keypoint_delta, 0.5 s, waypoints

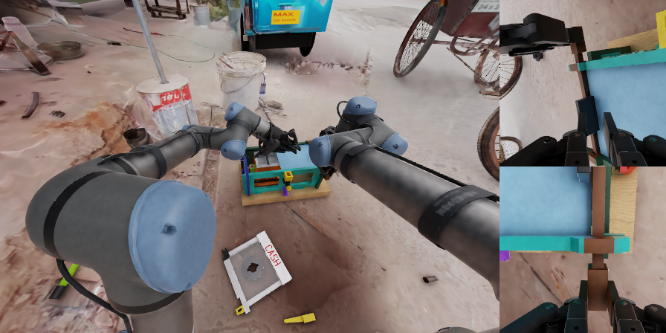R 302 566 449, 0 100 1, 99 0 12, 19. L 180 501 535, 81 59 0, -59 80 10, 17. Camera 750, -2 75 66, 100 3 0

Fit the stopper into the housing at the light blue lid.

R499500508519500503482499499 L500500500500500499500500499
